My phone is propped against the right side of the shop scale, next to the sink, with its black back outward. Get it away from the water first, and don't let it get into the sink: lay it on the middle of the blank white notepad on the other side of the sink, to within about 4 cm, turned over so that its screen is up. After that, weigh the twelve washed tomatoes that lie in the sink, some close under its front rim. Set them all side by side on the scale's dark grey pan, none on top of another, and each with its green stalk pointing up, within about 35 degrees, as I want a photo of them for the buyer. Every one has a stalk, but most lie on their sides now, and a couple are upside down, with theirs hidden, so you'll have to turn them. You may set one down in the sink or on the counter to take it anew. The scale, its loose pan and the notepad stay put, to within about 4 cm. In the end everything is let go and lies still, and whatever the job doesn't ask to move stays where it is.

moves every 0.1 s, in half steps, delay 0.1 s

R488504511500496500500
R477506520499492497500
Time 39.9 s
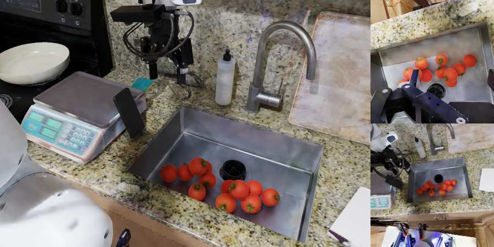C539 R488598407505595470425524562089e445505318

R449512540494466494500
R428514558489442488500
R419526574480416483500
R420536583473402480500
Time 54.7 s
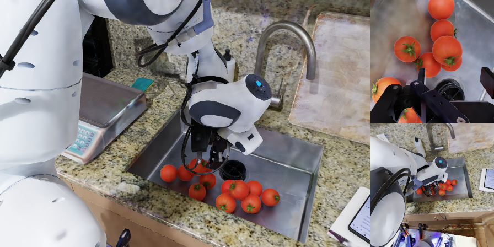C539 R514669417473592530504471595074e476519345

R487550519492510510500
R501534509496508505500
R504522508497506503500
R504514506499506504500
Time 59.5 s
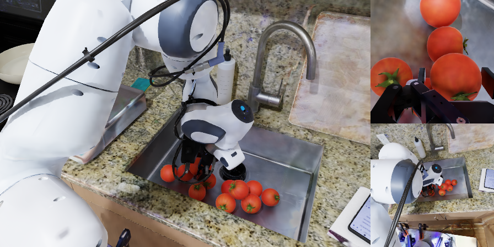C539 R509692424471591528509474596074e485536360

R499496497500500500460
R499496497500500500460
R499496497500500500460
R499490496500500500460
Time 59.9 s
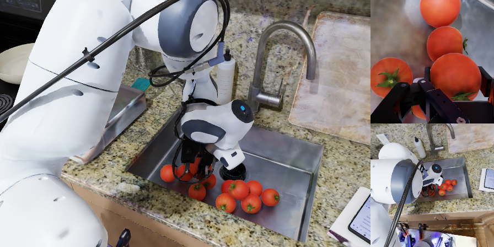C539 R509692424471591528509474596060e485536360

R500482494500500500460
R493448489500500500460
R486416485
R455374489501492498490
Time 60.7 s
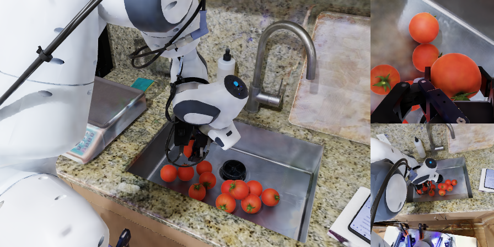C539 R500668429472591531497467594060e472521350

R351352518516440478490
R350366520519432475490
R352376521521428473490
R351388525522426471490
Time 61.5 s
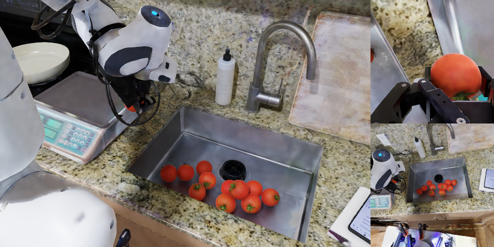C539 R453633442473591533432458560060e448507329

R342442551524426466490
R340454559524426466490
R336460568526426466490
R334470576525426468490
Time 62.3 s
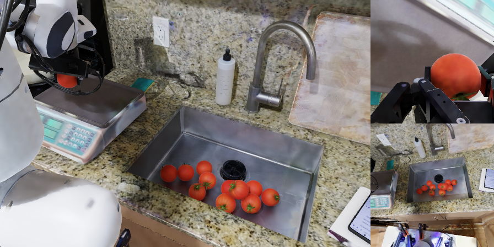C539 R403622454478591534403482485060e441509333

R338576583512462489490
R381600566508478496490
R423614555504490499490
R462598546
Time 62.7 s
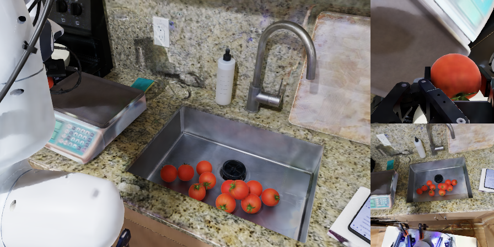C539 R382635460477591535406489468060e440515349

R483576539
R489544534
R491522528
R487506525
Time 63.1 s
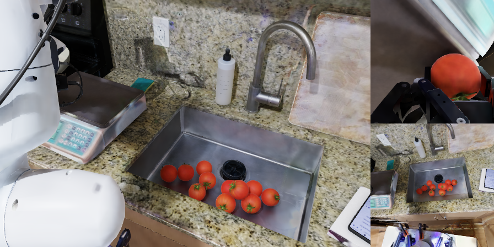C539 R382642462477591535406488468060e439519355

R489504520
R489506520
R490506518
R490506518
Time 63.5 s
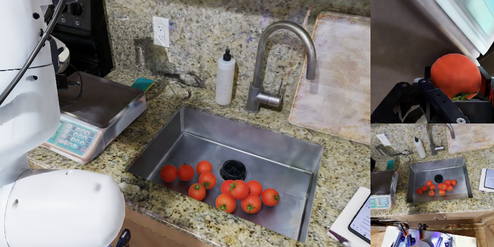C539 R382642463477591535406489468060e439520356

R491506516
R492506512
R496504507
R499504504
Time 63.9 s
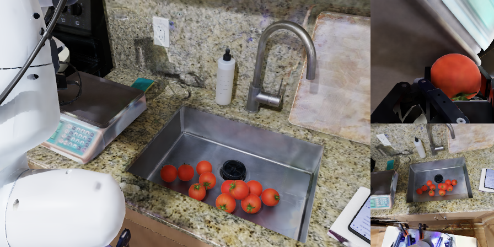C539 R381642465477590536406489469060e438521357

R500504500
R503504499
R503504497
R503504497
R501504496
R501504496
R501504496
R501504496
R501504496
R501502496498500499520
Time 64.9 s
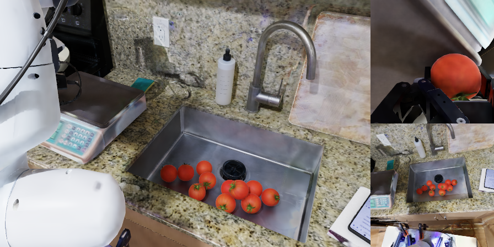C539 R381642465477590536406489469060e438521358

R501502496498500499520
R504496495498500499520
R504486495498500499513
R511446493
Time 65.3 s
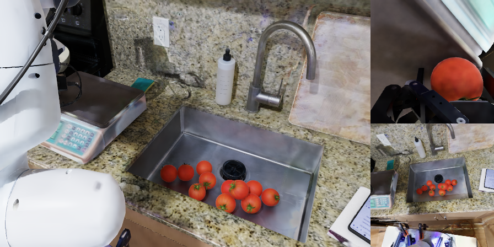C539 R381644465477591535406488469080e439521358

R518412489
R551378466500502500500
R580358442
R626392413496510501493
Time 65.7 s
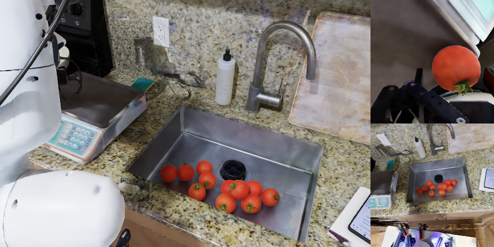C539 R386632465475590536405485471079e441516350

R660436391492520499493
R679484378488530498495
R686512378485538499500
R680524380484548503500
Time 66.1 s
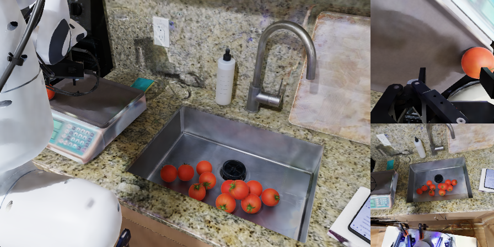C539 R411630453479591535402482488073e443509336

R676524387485554506500
R674522393485560508500
R671520396487562508500
R670520400487564508500
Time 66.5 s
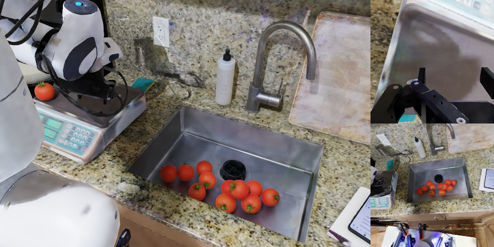C539 R438637440486594532404479520074e443507328

R667520403489566509500
R663522406489566507500
R661524408491568508500
R662526412494568506500
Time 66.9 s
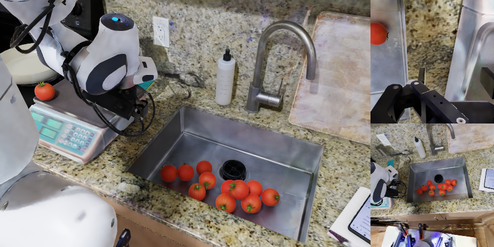C539 R461643429491595529415478548074e445506326

R660528416496570507500
R661532420496570505500
R660538424496572505500
R660546429499572504500
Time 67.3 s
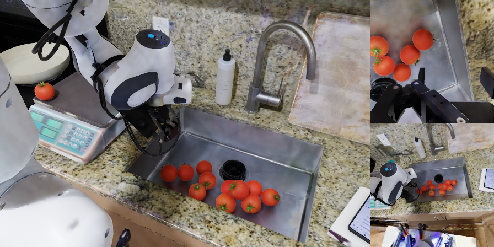C539 R486648416499596528437478575074e450507327

R662552431499572504500
R663558434499572504500
R664562438501574504500
R664566449503570503500
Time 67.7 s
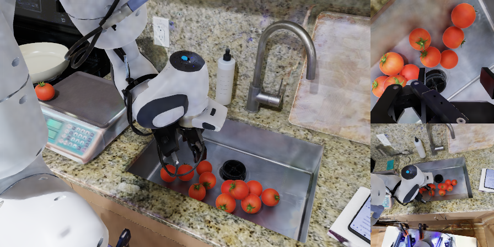C539 R514658402508597524472479594074e462510333

R665570453506564502500
R649576465506552502500
R635580473504540501500
R593570493504526501500
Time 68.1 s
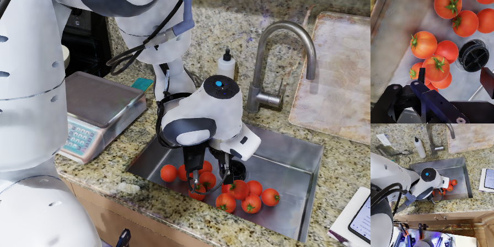C539 R533667394514597522497479598074e473515339

R558558509504516499500
R527534521506508500500
R511512523507502498500
R506496521
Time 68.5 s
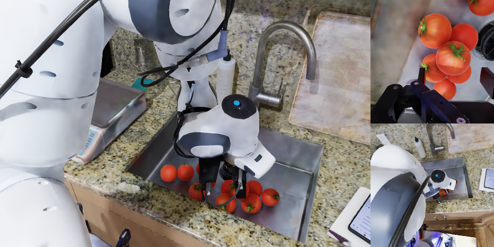C539 R539676393514597521503478598074e484522342

R508488515
R507484511
R508486509
R504488506
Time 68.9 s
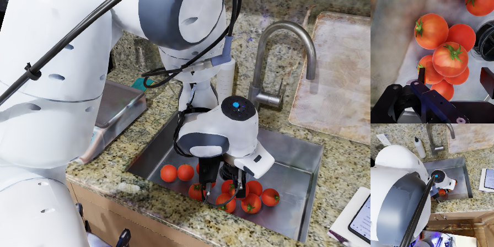C539 R540676395515596523503477597074e485523342

R503490503
R500492500
R498494499
R498494499
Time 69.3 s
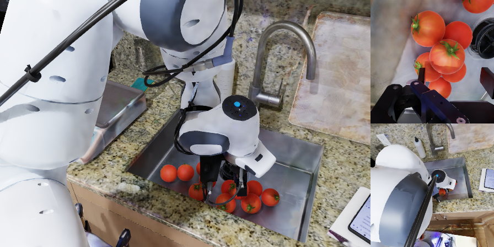C539 R541675395515596523503476597074e486523342

R498494499
R498496499
R496496499
R496498499
R494500498
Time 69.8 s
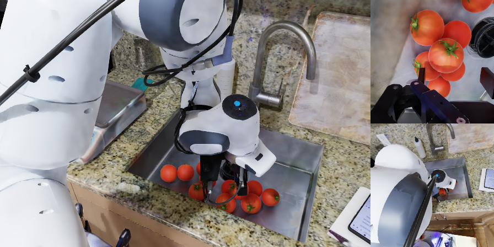C539 R541675396516596524503476597074e486523342

R494500498
R495500496
R496516501
R497530503
R503564511497502501500
R511596518
R517606520
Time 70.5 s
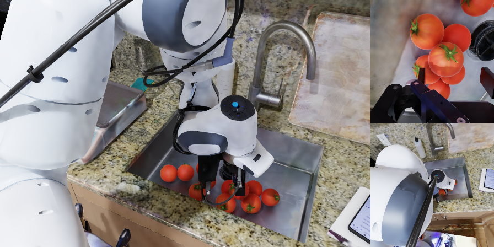C539 R539678396515596523503477597074e488525343

R521606526
R524584523
R525562519
R524540516
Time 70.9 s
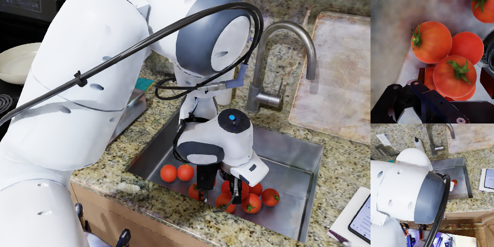C539 R539689397514597521505478597074e495532346

R522526516
R519518513
R517516512
R514516509
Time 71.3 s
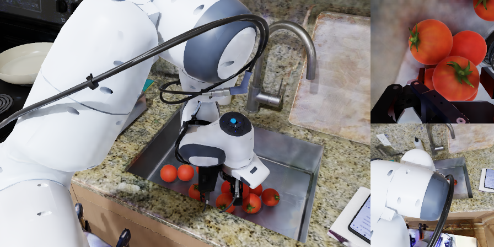C539 R540690398515596522505477597074e497535347

R514518509
R513518506
R509516505
R505510504
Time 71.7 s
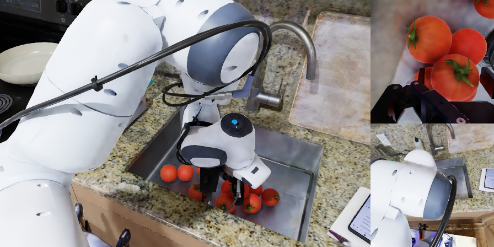C539 R542692399515596522504477597074e499536347

R501504503
hold
R497494501
R498494499
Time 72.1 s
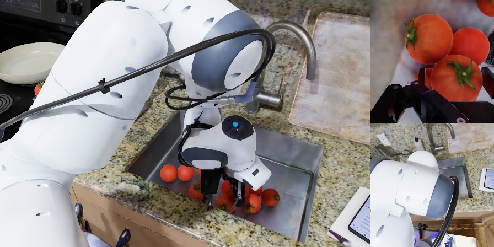C539 R542693399515596522504477597074e500537347

R499494497
R499494497
R499494497
R499494497
R499494497
R499494497
R499494497500500500460
R497496497500500500460
R497498497499500502460
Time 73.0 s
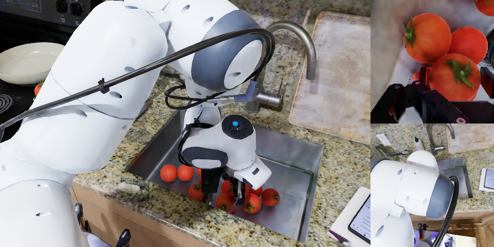C539 R542692400516596523504477597062e500537347

R495498496499500502460
R496492494499500502460
R494484492499500502460
R486454491499500502460
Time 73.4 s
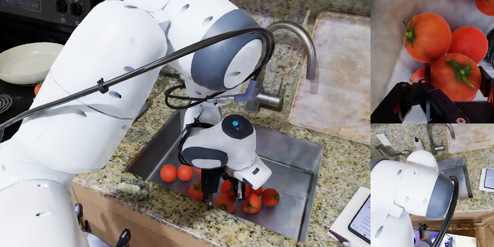C539 R542692399516596522503477597060e498536347

R480422491
R448388510503500505490
R419364530504502508490
R385356555506502513490
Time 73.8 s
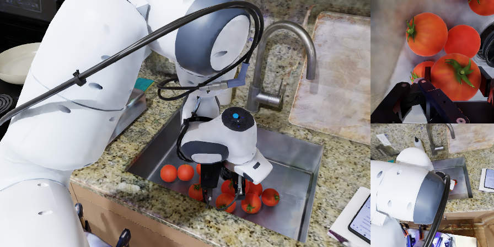C539 R539682400514596523503476597060e489528345

R363360571509504518490
R351370581511506525490
R351382581513506532490
R357394581512508535490
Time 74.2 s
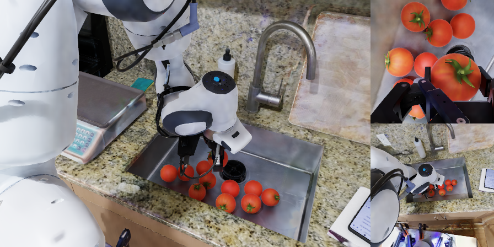C539 R519663413505596528508472596060e470515342

R364400581513508538490
R364406586511508537490
R362410593510508539490
R356414604510508539490
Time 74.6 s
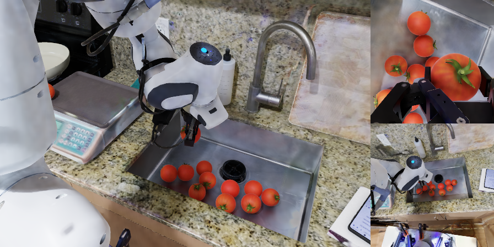C539 R499650424489594532518470594060e459510335

R354416616510510541490
R352422624509510543490
R351426628507510542490
R349436631505508544490
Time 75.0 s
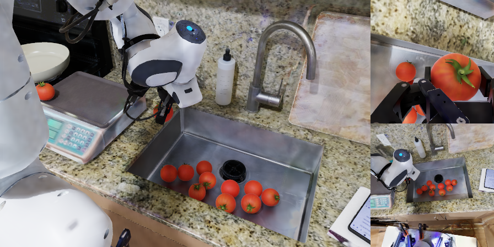C539 R477639438473589536527471592060e454508332

R349444633505508544490
R347456637502508545490
R346470641500508546490
R345482645498508544490
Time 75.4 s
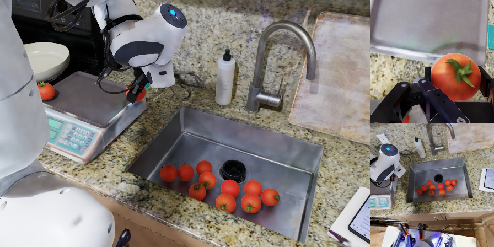C539 R454631453458583538535477591060e453510336

R344490649496508543490
R342496652496506537490
R340498654496504532490
R340504654498504527490
